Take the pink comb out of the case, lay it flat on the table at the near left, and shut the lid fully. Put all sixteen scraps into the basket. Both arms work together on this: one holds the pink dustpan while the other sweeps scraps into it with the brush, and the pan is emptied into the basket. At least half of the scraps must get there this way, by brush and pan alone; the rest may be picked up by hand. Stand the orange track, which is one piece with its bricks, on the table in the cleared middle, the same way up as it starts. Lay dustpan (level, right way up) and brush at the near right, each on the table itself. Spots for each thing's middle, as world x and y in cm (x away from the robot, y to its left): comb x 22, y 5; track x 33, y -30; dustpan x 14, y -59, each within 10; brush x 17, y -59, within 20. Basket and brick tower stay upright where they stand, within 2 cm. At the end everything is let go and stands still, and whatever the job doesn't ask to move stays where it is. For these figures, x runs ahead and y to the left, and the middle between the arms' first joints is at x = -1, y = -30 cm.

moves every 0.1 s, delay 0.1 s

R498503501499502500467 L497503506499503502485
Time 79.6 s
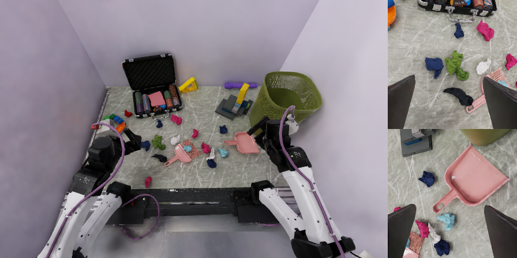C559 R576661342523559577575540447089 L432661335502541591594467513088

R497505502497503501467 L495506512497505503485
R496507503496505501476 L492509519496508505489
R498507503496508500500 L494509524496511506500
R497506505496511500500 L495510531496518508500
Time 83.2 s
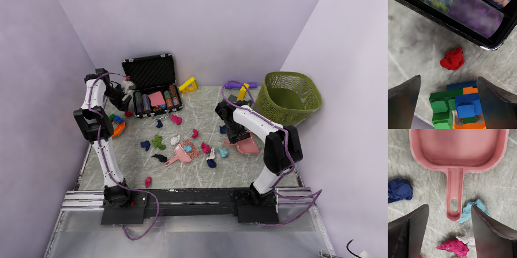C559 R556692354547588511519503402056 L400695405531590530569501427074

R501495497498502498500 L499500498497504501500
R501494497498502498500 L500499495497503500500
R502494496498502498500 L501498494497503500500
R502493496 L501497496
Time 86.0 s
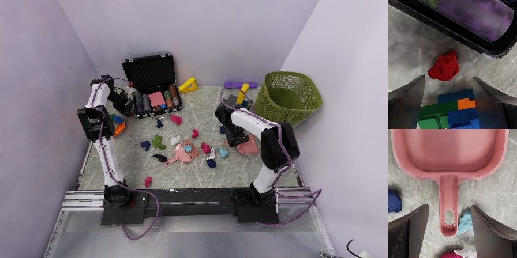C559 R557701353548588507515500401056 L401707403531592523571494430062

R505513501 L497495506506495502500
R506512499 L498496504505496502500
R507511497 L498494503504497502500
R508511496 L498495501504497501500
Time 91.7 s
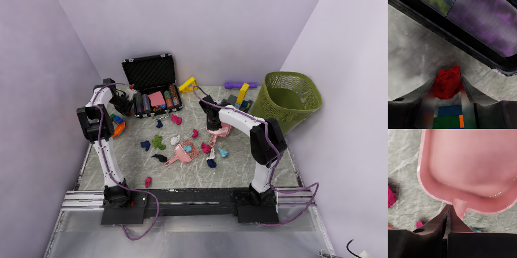C559 R530699372510590542600491496000 L400711405527591530575499434030

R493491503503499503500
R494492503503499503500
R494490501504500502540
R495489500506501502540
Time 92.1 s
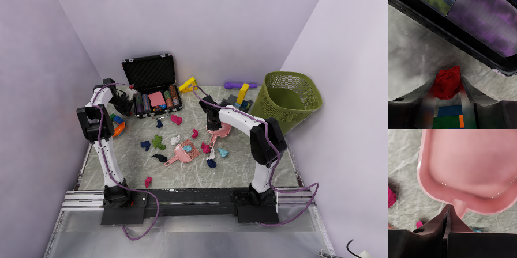C559 R530699372510590542600491496003 L400711405527591530575499434030

R496487498509503501540
R498485496513506501518
R498484494517509500515
R499484494520511500507
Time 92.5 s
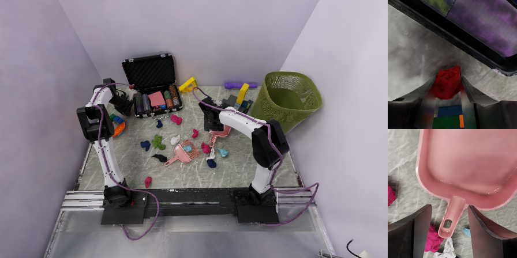C559 R530697370512588546599490493052 L400711405527591530575499434030

R499486495523513500500
R500488496524515500500
R500490501519512501500
R500491503519512501500
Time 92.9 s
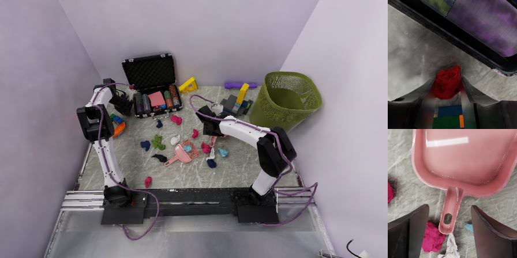C559 R530696365518579558598489483056 L400711405527591530575499434030

R501492503518512501500
R502494499518512500500
R500493497518511501500
R501493498519511501500
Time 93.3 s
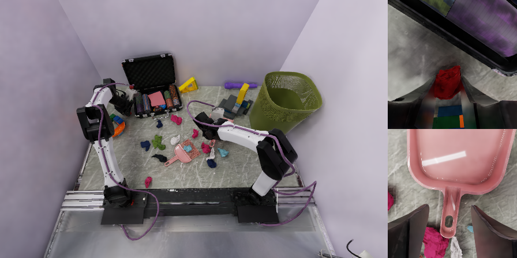C559 R531696364525571565596490474056 L400711405527591530575499434030

R502492500517510501500
R502491502513507502500
R501491504510505502500
R501492504507504502500
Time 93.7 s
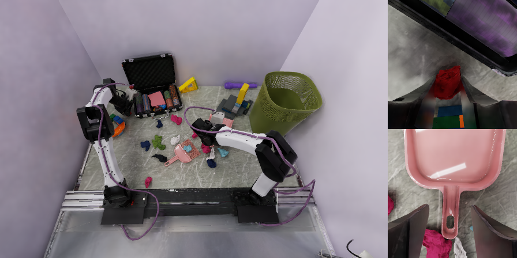C559 R531696362530564571594492467056 L401711405528591530575499434030

R501493503506503502500
R500494502505502501500
R500494502504501501500
R499496501
